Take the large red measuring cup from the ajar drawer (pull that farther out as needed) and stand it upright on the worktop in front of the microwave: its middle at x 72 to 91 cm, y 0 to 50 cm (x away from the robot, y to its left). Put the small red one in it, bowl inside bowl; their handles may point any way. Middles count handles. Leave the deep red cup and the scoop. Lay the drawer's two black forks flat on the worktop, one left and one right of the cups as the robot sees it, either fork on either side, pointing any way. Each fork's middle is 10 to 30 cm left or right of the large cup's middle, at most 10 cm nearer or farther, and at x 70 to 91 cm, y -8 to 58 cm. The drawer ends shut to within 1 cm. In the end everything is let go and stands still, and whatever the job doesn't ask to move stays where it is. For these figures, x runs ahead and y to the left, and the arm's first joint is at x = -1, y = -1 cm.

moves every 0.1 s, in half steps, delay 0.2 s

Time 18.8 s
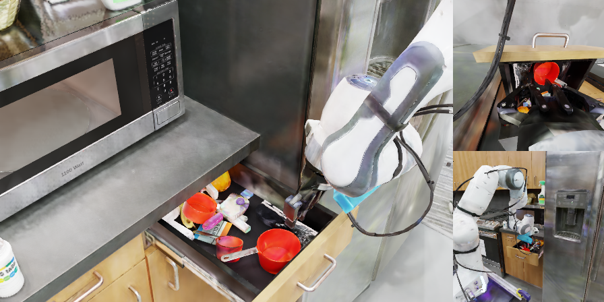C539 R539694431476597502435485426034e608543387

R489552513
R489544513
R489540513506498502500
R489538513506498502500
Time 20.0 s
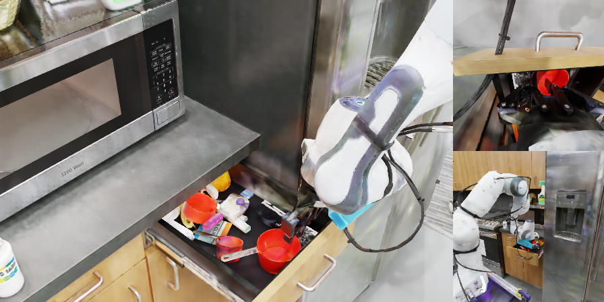C539 R539705431476597501434484427034e604552393

R494520508
R494516504
R496508504
R498500504
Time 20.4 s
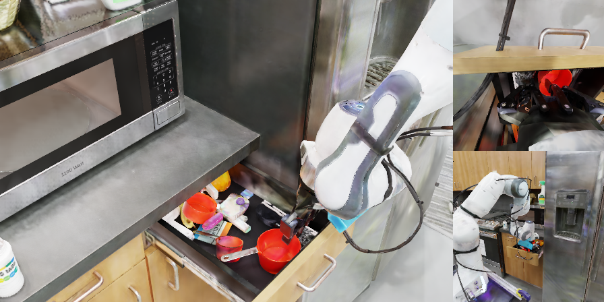C539 R538707432476597502435486425034e603553393

R498496502
R500494500
R502494498
R502496496
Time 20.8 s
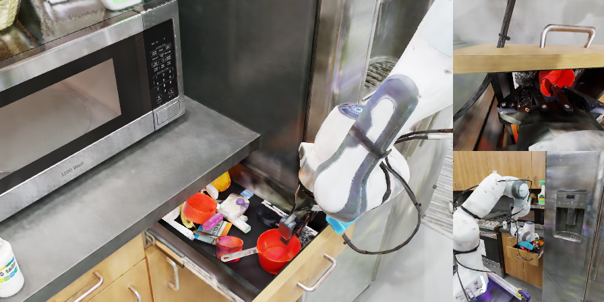C539 R537708433475597503435486425034e603555394

R502496496
R502496496
R502496496
R502496496
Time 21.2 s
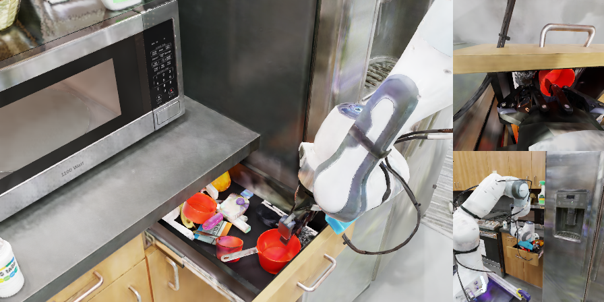C539 R537708433475597503435486426034e603555394

R504496496
R504496498
R504496498
R504496496
R504498496
R504498496
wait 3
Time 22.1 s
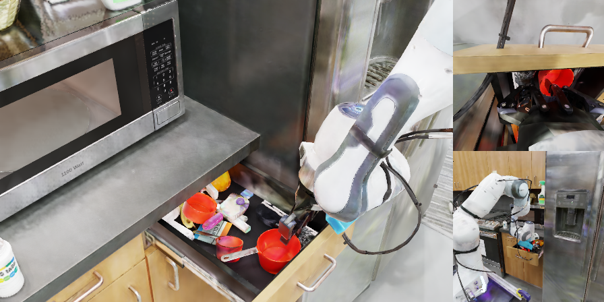C539 R537708433475597503435486426034e603554394

hold
hold
R500500500500500500482
R500500500500500500482
R500500500500500500469
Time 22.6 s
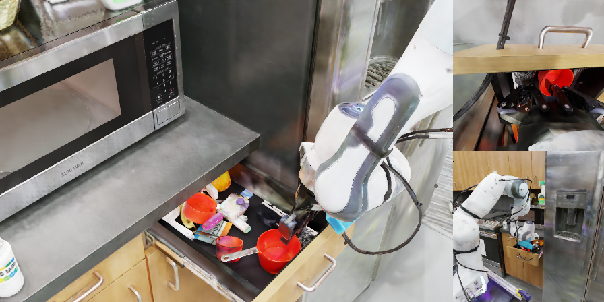C539 R537708433475597503435486426032e603554394

R500500500500500500479
R500500500500500500487
R500500500500500500494
R500500500500500500494
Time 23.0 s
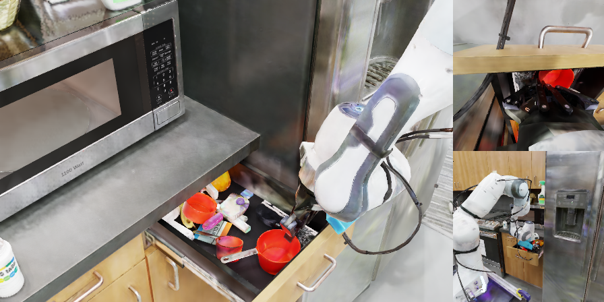C539 R537708433475597503435486426006e603554394

R500500500500500500494
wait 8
R498478504500488500494
R494454506500476500494
R489418509500476500494
R485390515500482500494
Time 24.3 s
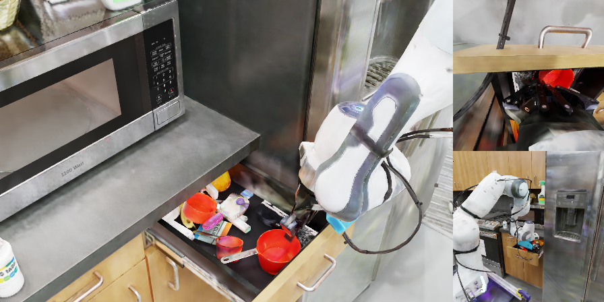C539 R537707432476597503436486424006e603553393

R466374524502488500494
R448370529502492500494
R424374535500494502494
R405380544
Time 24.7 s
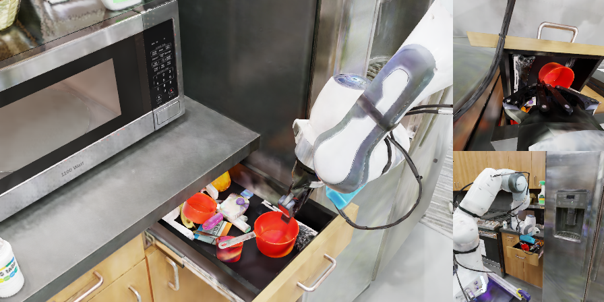C539 R534693435476597501441487420006e608546389

R390390555
R380402563
R382428561
R384452557
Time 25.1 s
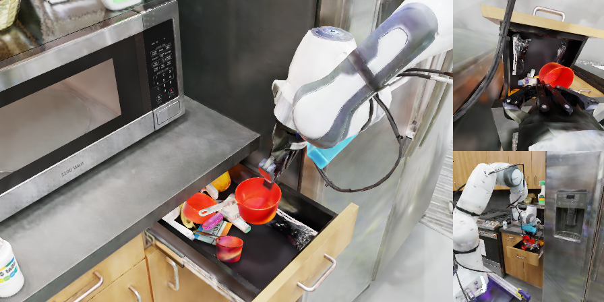C539 R523675442477597502443488419006e608540384

R390476557496500504494
R413498549
R414512555
R412518561
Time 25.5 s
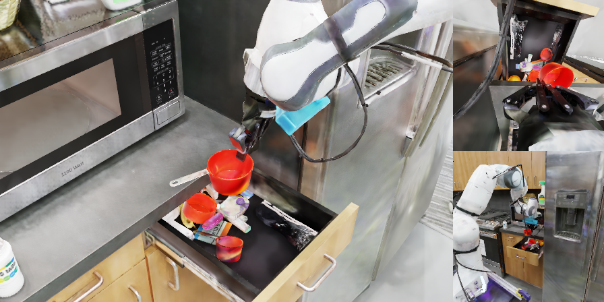C539 R510664448477597502443488418006e604542383

R402518568
R414518559
R412520561
R412522561
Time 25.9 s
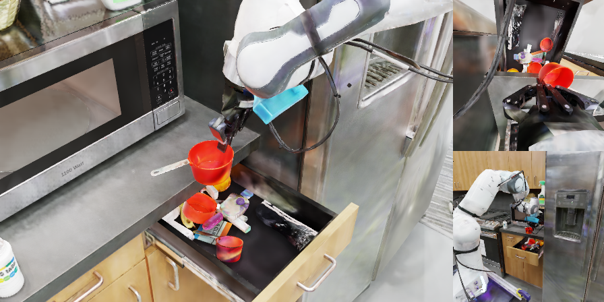C539 R500663454477597501443487419006e599549387

R412520565
R418522559
R431534552
R443544544
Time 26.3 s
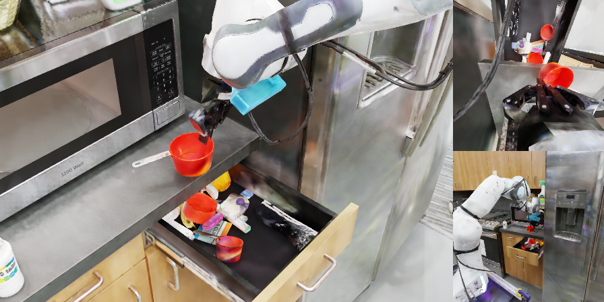C539 R490663460477597501443487419006e593558390

R453548539
R462546534
R468540530
R474530524
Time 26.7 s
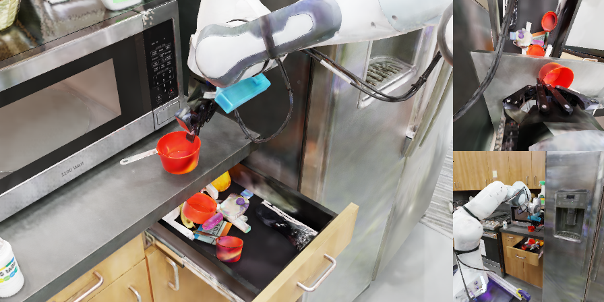C539 R484666464476597500443487419006e588567392

R481530519
R487532515
R489534513
R491538511
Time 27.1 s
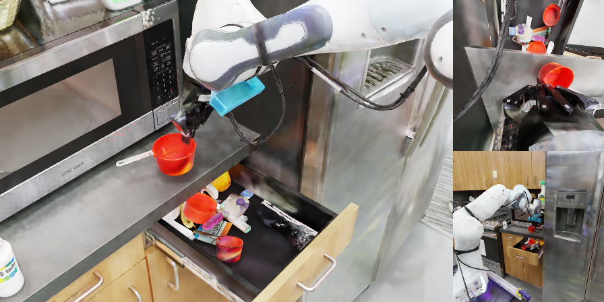C539 R481668466476597500443486419006e586572392

R491532511500500502520
R491526513500500502520
R489522513502500502519
R489520513502500502510
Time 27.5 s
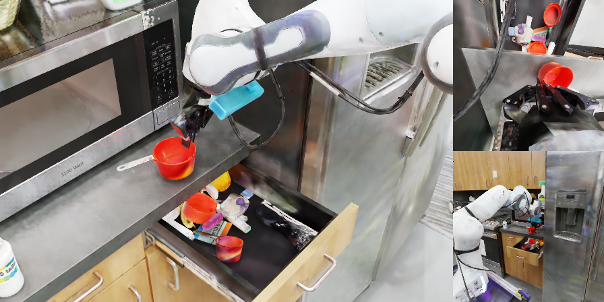C539 R481671466477597500443486419011e585573393

R491520511
R491522511
R493520510
R494516508
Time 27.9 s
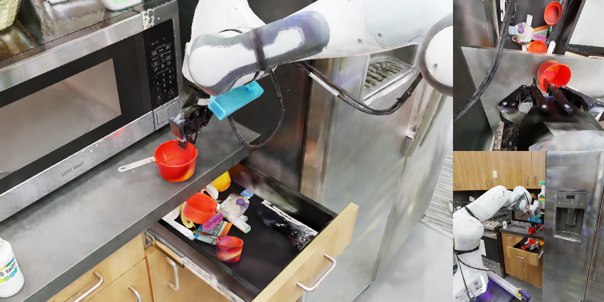C539 R481671467476597500443486419026e585574393

R496508506
R496500504
R498496502
R500494500
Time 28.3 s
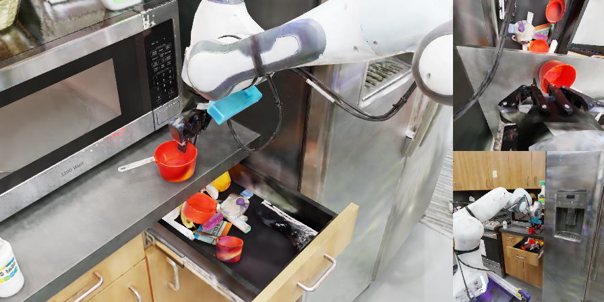C539 R480674467476597500443486419026e584577393

hold
hold
hold
hold
hold
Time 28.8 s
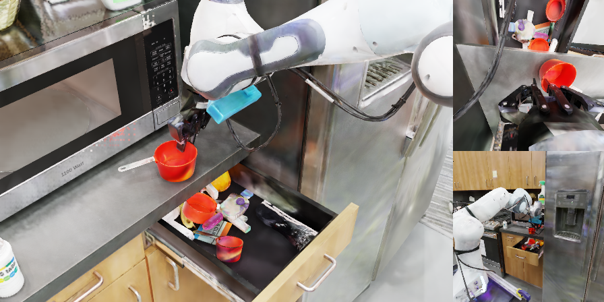C539 R480674468476597501443486419026e584578393

hold
R504500498
R504500496
R504500496
R504500498
R504498498
R502496498
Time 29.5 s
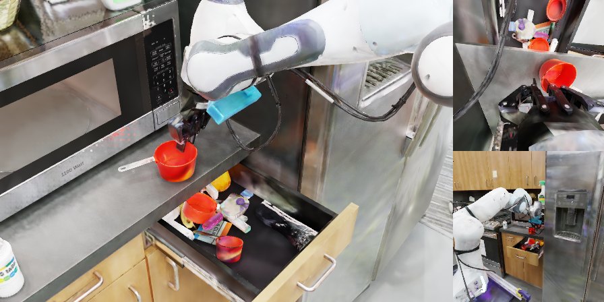C539 R480674468475597501443486419026e584577393

R502496500
hold
hold
hold
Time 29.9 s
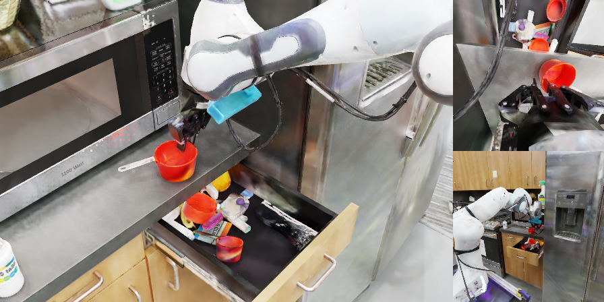C539 R480673468476597501443487419026e584577393

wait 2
R508470499
R514440497
R530432474
R543436447
